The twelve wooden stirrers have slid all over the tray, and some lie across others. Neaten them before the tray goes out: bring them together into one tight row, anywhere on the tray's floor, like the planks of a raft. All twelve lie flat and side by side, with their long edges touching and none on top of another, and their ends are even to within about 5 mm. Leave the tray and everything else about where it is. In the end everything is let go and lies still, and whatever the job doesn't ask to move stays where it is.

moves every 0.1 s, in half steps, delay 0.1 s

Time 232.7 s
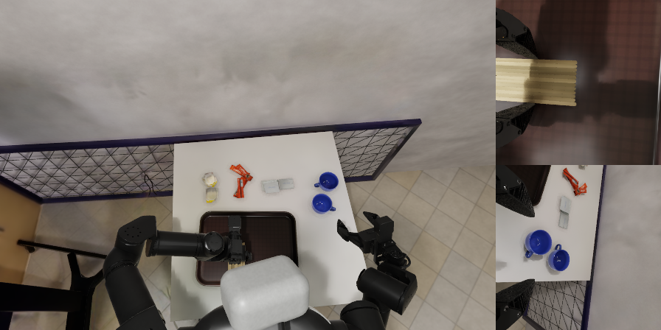C564 R586768335477559578596499529092e577760217 L484830302501600500600499502068e411719291

L500500500500500500506
L500486500500500500506
L500474500
L496442500500500500517
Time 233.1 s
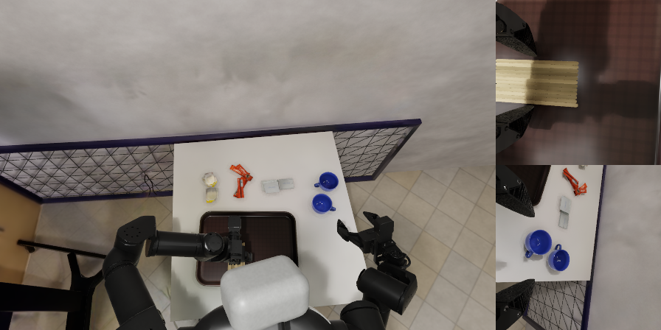C564 R586768335477559578596499529092e577760217 L483828301500600500600500502076e410718291

L488416497500498500516
L481408493501498498513
L475412487502500497506e445468471
L476428485e454474472
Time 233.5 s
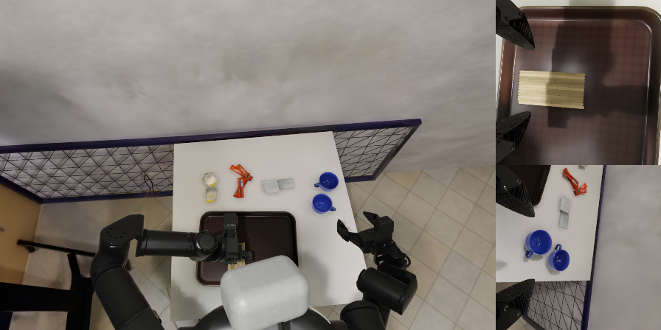C564 R586768335477559578596499529092e577760217 L480813299499600499600501503091e404712289

L481442489
L490468496
L499488502
L502496501
